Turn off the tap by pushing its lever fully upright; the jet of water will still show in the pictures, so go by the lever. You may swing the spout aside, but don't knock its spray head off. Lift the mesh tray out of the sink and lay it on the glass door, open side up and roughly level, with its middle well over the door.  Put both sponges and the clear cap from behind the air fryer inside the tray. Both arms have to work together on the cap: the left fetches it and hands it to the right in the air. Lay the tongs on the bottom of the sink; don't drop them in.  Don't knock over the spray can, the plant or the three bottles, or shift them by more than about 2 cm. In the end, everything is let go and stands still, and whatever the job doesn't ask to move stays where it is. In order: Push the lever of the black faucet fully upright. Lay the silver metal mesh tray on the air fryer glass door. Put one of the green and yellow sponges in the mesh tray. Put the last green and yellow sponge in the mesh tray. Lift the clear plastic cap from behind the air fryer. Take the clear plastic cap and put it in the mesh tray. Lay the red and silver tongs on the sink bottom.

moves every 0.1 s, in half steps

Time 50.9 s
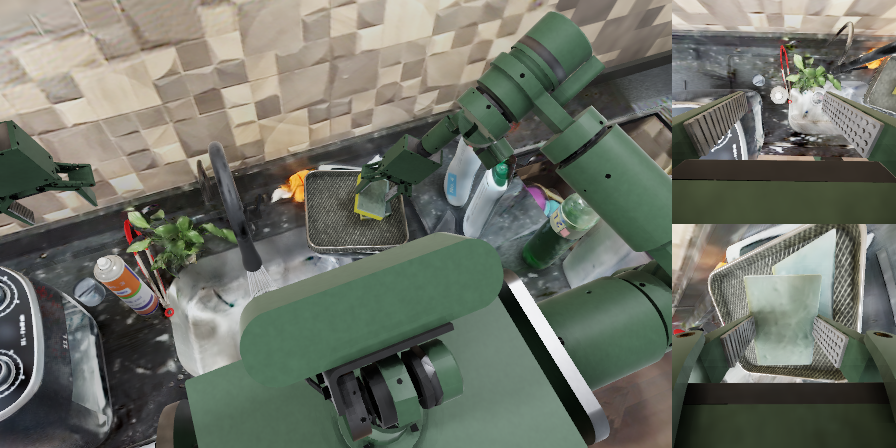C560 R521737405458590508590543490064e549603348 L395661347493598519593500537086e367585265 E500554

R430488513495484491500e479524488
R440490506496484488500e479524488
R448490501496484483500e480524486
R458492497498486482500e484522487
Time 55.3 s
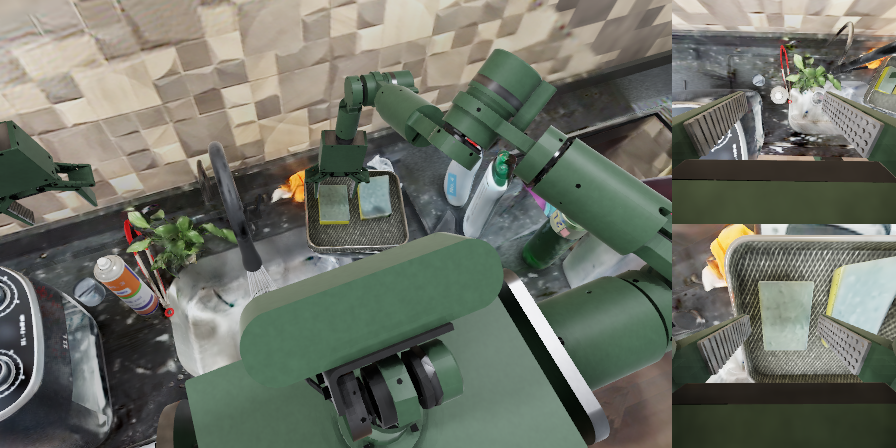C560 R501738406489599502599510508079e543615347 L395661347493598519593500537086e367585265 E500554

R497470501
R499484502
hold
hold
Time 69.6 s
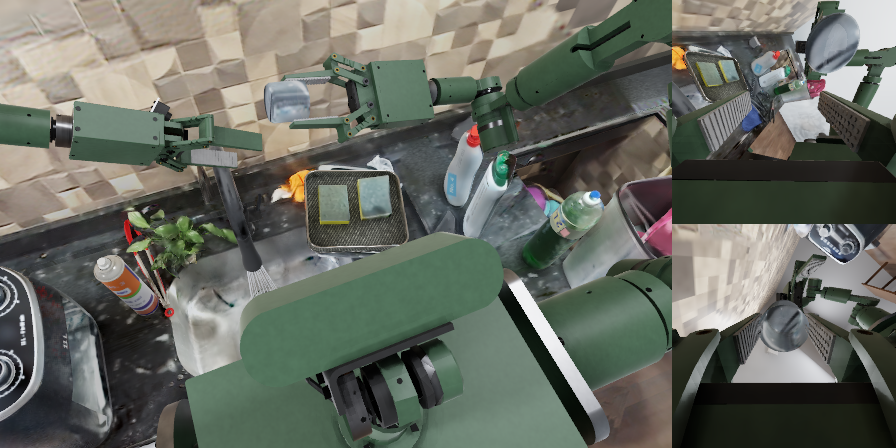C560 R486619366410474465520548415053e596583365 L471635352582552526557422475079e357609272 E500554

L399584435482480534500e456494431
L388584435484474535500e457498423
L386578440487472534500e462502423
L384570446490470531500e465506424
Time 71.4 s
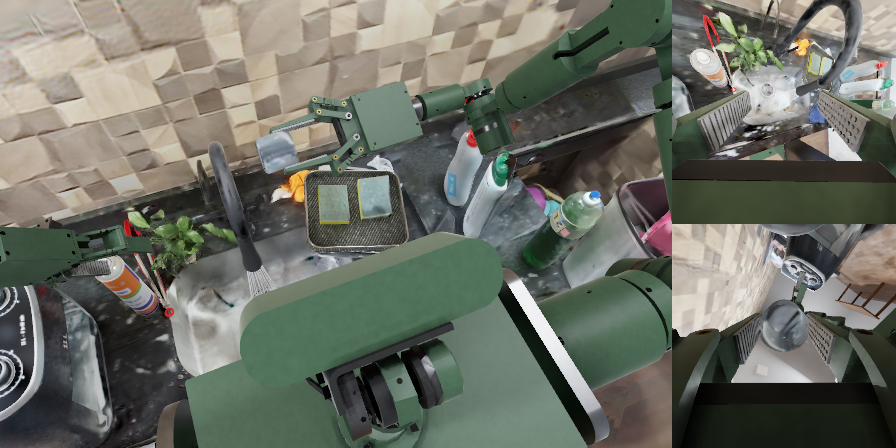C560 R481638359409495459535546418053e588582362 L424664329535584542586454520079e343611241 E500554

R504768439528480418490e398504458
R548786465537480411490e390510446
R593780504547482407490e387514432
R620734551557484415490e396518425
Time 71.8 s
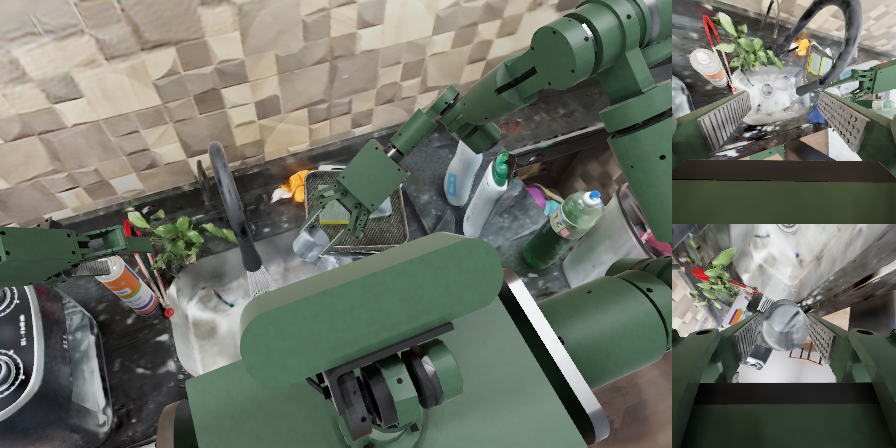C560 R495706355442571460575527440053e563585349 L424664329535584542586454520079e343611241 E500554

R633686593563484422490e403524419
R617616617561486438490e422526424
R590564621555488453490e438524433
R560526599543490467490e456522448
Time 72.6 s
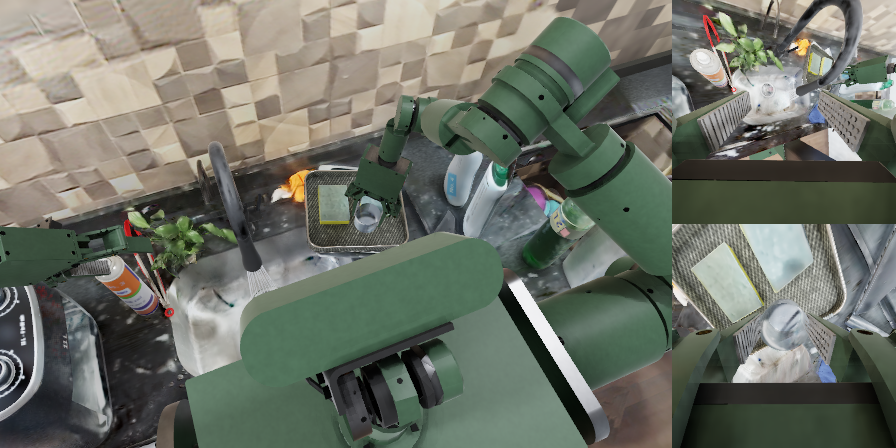C560 R521730385489599503591511459053e545591331 L424664329535584542586454520079e343611241 E500554

hold
hold
R500510500
R500522500
R501526498
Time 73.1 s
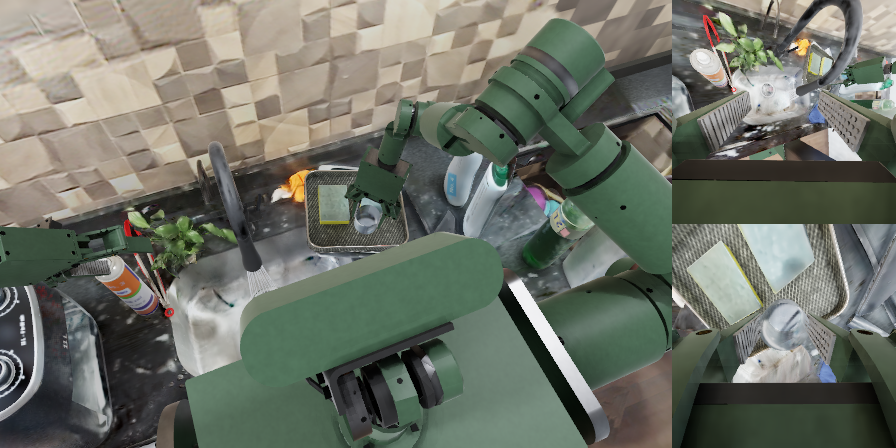C560 R521733385489599503591511459053e544592331 L424664329535584542586454520079e343611241 E500554

R501524498e514500531
R499524497e517500534
R499524497
R501524498
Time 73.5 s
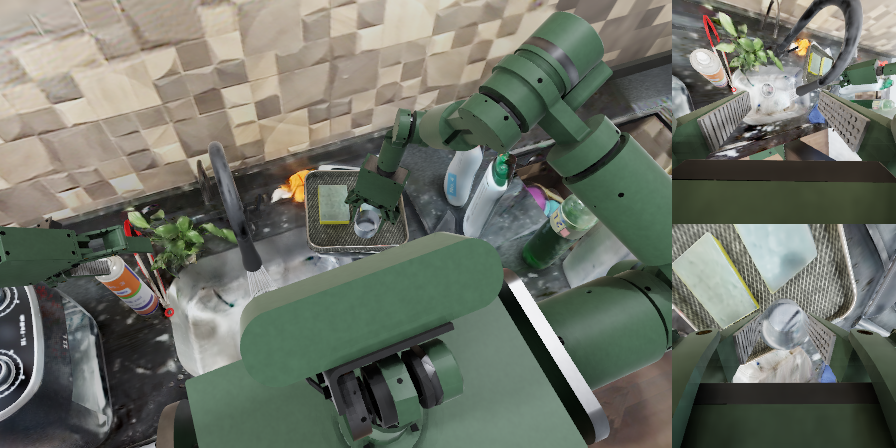C560 R521738385489599503591511459053e546593337 L424664329535584542586454520079e343611241 E500554

R501522498
R500520500
R498518499e509506521
R499516497e511504521
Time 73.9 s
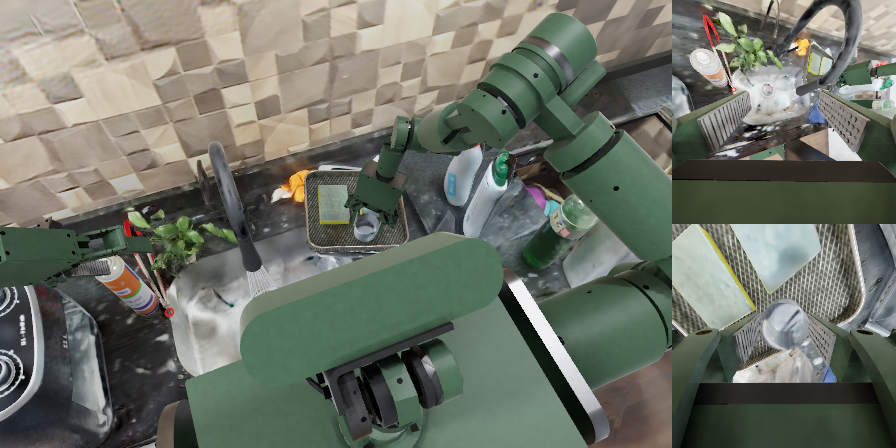C560 R521742385489599503591511459053e547595340 L424664329535584542586454520079e343611241 E500554

R501516498
R500510500499500502518
R500502500500500500518
R501500498498500499514
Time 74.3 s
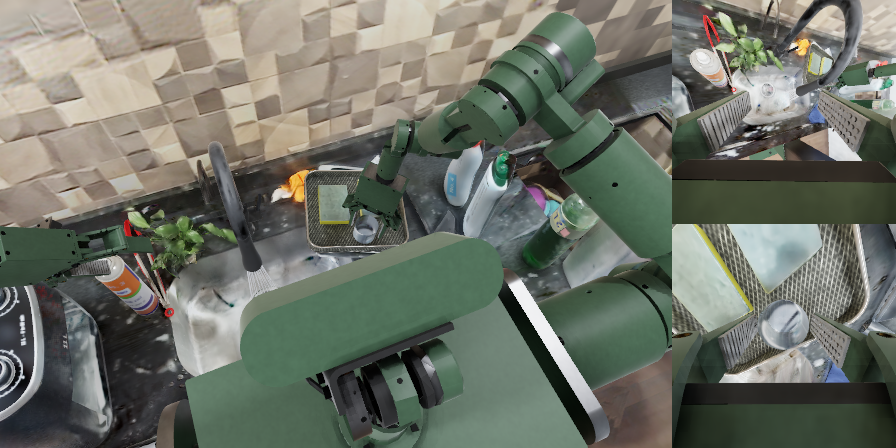C560 R521744385489599502591511459068e548596342 L424664329535584542586454520079e343611241 E500554

hold
hold
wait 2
R500492500
R500482500
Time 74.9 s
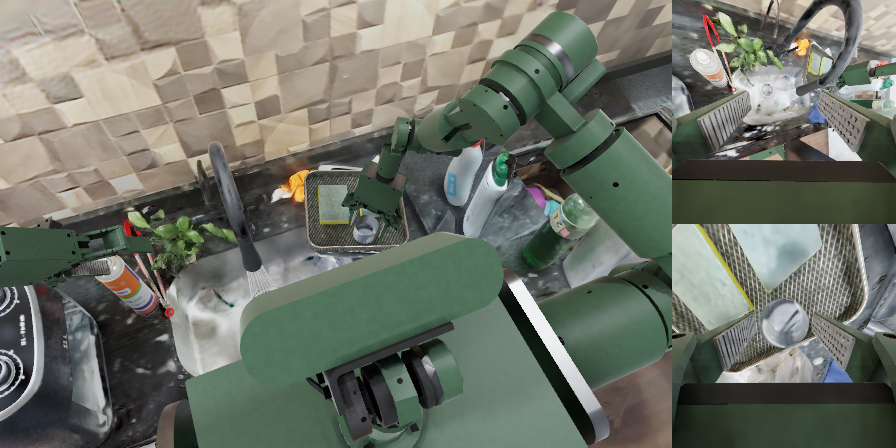C560 R521743385489599502591511459069e548595342 L424664329535584542586454520079e343611241 E500554

R499476502
R499476502
R500476500
R500476500
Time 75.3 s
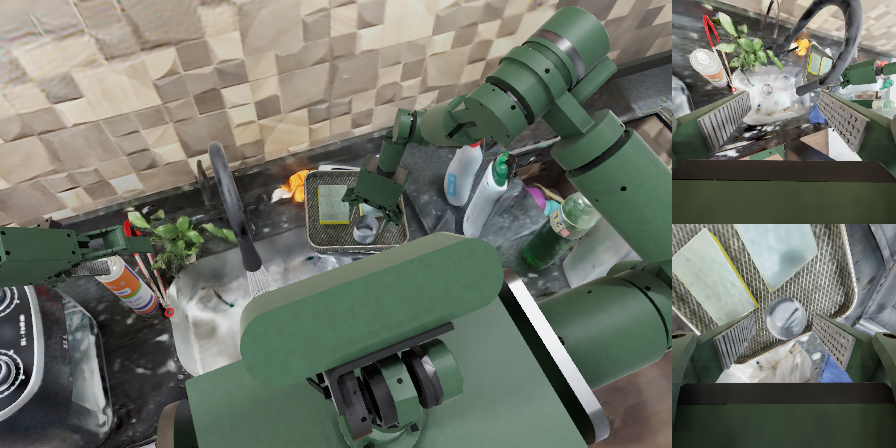C560 R521738385489599502591511459069e548592339 L424664329535584542586454520079e343611241 E500554

R499478502e512482498
R499478502e513480499
R499476502
R499476502
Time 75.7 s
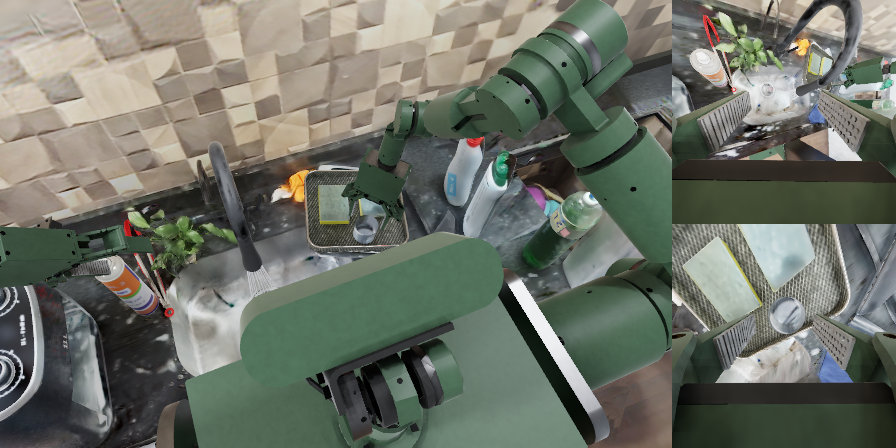C560 R521733385489599502591511459069e550589338 L424664329535584542586454520079e343611241 E500554

R500486500
hold
hold
hold
L498508506500498500500e502498505
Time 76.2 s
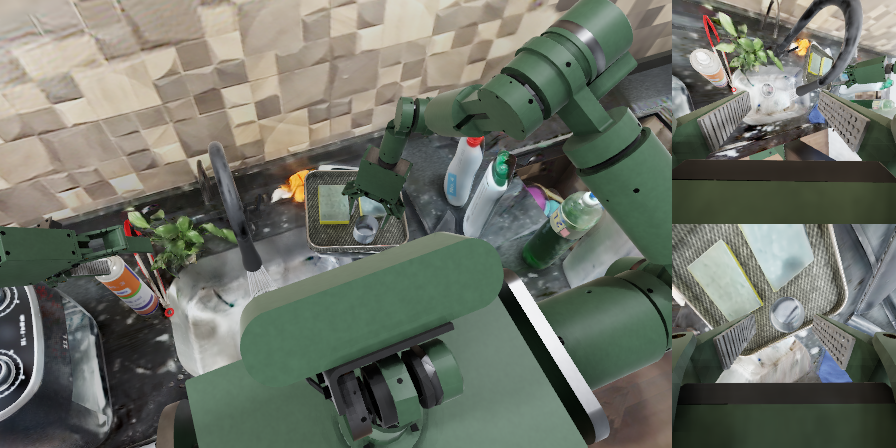C560 R521732385489599502591511459069e550588337 L424665329535584542586454520079e343611242 E500554

L493532519495492502500e505494519
L487564534487484506500e514486542
L481592544483478510500e521482560
L475618546483476515500e529484574
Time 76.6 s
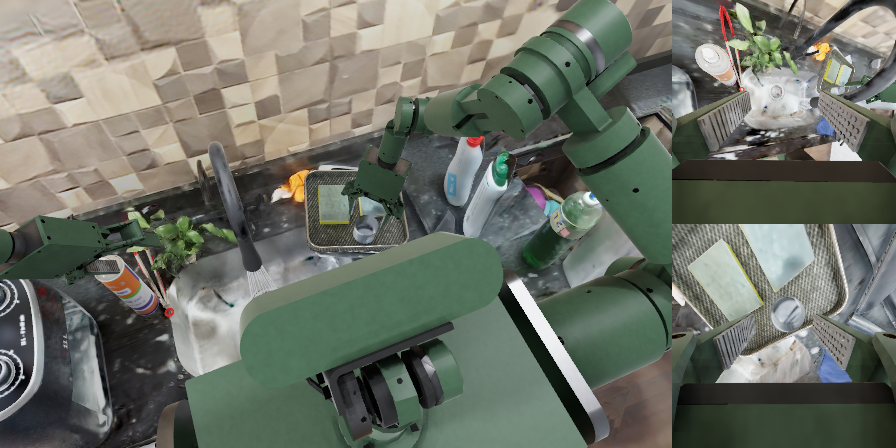C560 R521732385489599502591511459069e550588337 L420681337524589538585461536079e347609252 E500554

L473640541484478519500e536488583
L469654531483480521500e544494590
L469656518485482522500e549500593
L471654503488488525500e555506590
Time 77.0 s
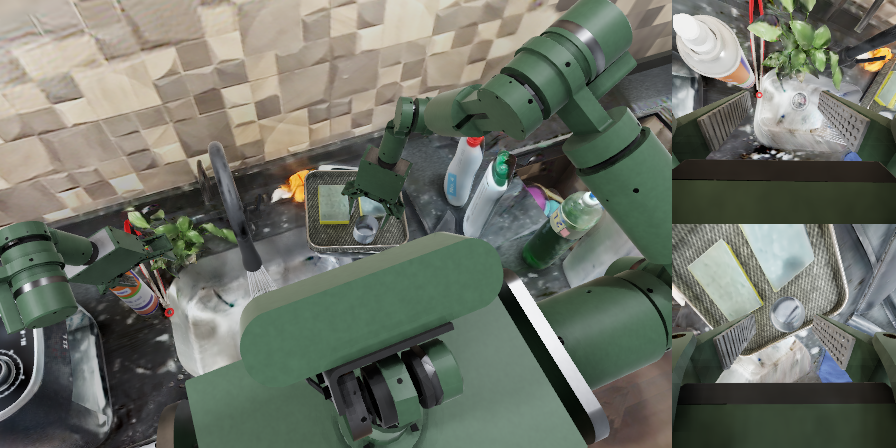C560 R521732385489599502591511459069e550588337 L413713344504595530583480553079e356608270 E500554

L473646492490494524500e559514586
L475638482491498522500e558518577
L480616475493500519500e554520564
L485592473492504514500e547518551
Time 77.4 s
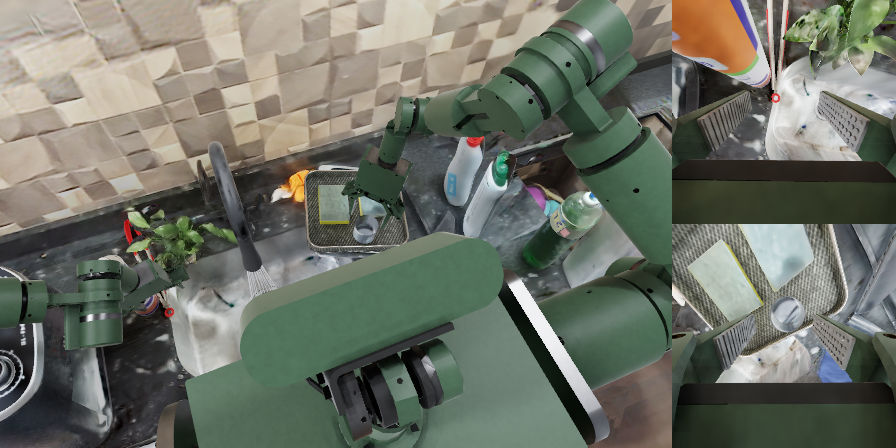C560 R521732385489599502591511459069e550588337 L408741340488596525584496555079e368611286 E500554

L488566476494504509500e534514535
L493540484498502506500e520510521
L497514492e508506507
hold
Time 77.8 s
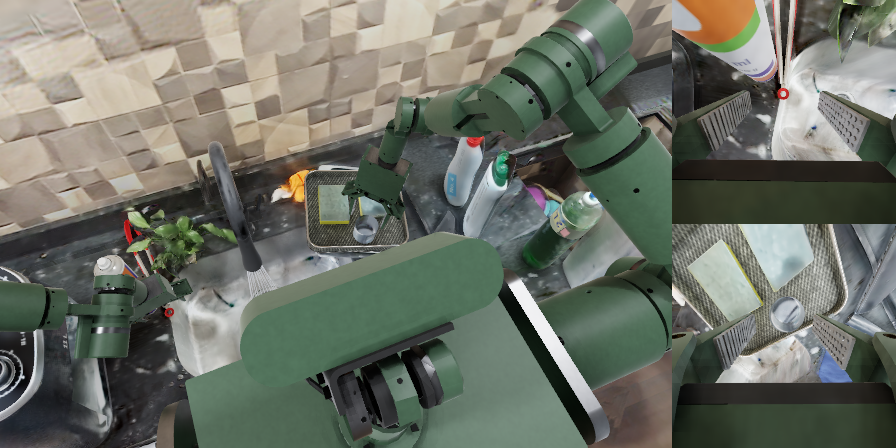C560 R521732385489599502591511459069e550588337 L407748337485596523585500553079e372613290 E500554

hold
hold
hold
L498508506500500500481
L494514509500500500481
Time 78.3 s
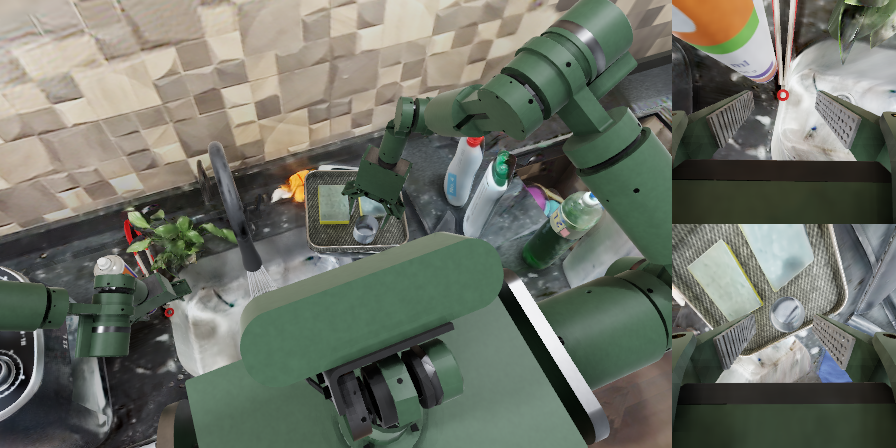C560 R521732385489599502591511459069e550588337 L407749338485596523585500553065e372614291 E500554

L493518508500502500468
L492518510500502500485
L493516508500500500480
L494516509500500500492
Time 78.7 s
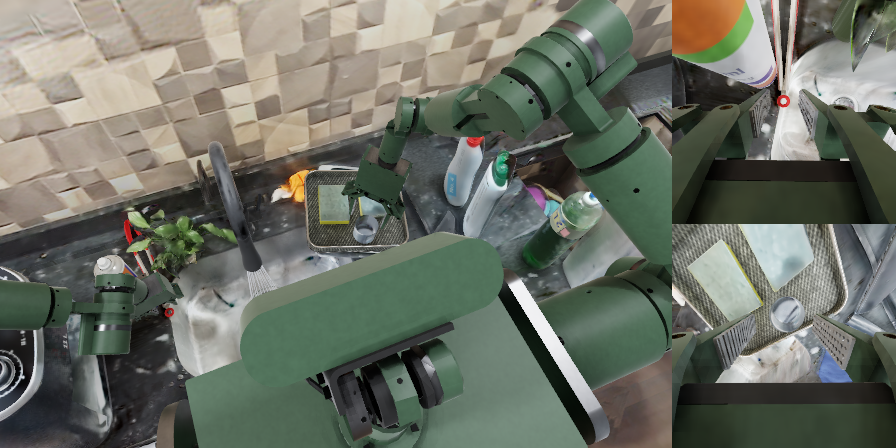C560 R521732385489599502591511459069e550588337 L405752340486596524585500553036e372616291 E500554

L495516507500502500492
L497516503
L497516503
L498514506
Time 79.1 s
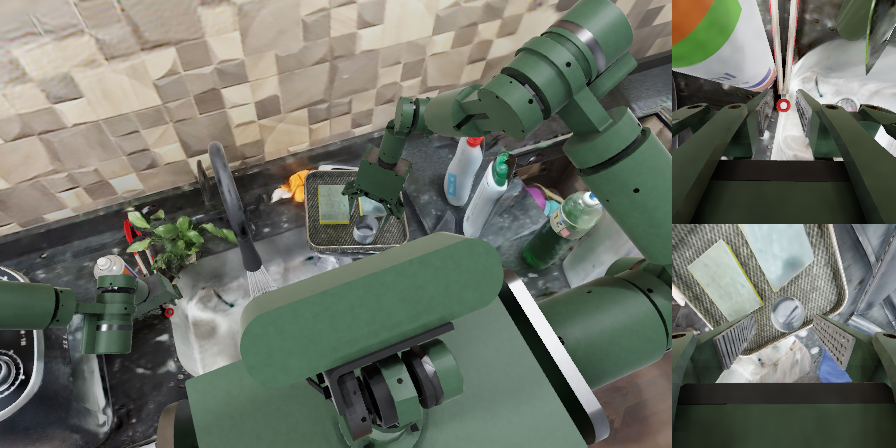C560 R521732385489599502591511459069e550588337 L404756342486596524585500552029e372619292 E500554

L498514506
L497516503
L497516503
L499516504
